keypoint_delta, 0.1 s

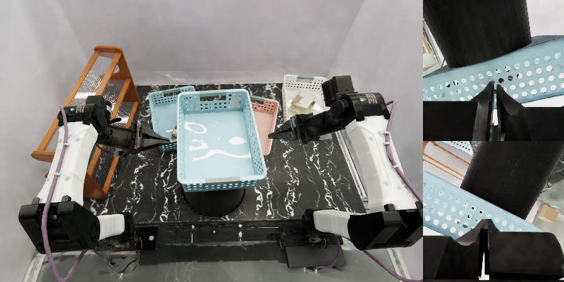R 173 556 403, -63 74 23, 17 43 -89, 0. L -138 562 388, 82 55 15, 1 -28 96, 0. Camera 864, -1 82 57, 100 1 0

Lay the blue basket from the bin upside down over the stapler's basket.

R493514512462472461458463458 L507499495509489484511482483
